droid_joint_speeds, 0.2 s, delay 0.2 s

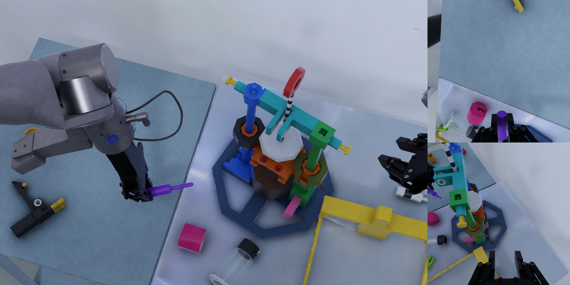R joints 116 60 -122 -96 77 28 32, 506 -158 212, 35 62 -71, 87 -49 0, 29. L joints -106 41 124 -88 116 -46 50, 408 169 70, -12 -27 -95, 91 36 -21, 13. Camera 104 -29 1031, 39 12 -91, 29 -96 0

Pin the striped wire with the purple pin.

[0.00, 0.00, 0.00, 0.00, 0.00, 0.00, 0.00, 0.58, 0.42, 0.31, -0.37, -0.07, -1.05, 0.03, -0.51, 1.00]
